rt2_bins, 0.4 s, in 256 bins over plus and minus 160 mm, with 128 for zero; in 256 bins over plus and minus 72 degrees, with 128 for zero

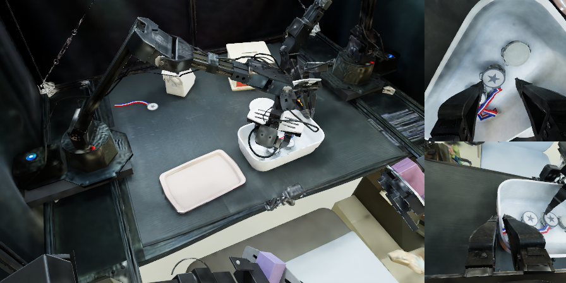R -144 -167 72, -86 8 -51, -3 98 20, 5. L -169 -24 37, 1 1 -100, 75 67 2, 48. Camera -635 377 680, 62 -28 -73, -41 -91 0

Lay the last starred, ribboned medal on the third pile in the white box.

0 128 128 128 128 128 128 251 147 157 167 128 128 188 14
